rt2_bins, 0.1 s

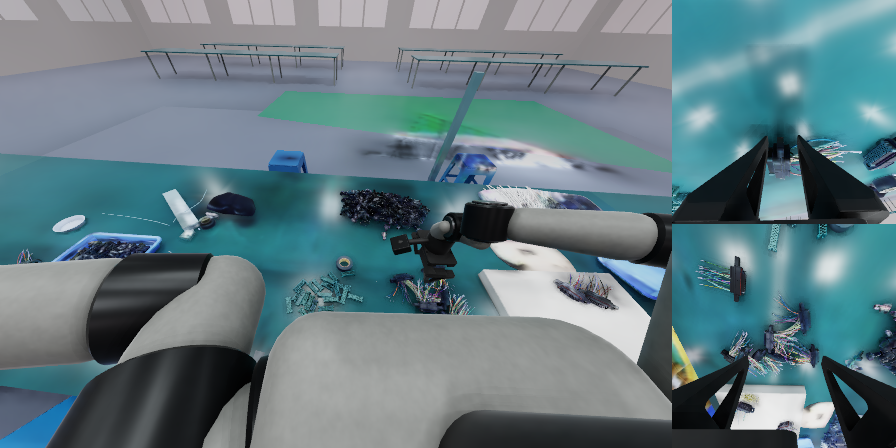R 343 -182 192, -1 1 -100, 100 0 -1, 89. L 268 453 20, 20 2 -98, 37 92 10, 35. Base. Camera 61 62 650, 69 0 -73, 2 -100 1

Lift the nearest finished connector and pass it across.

0 128 128 128 128 128 128 2 128 129 127 128 129 129 255 128 128 128
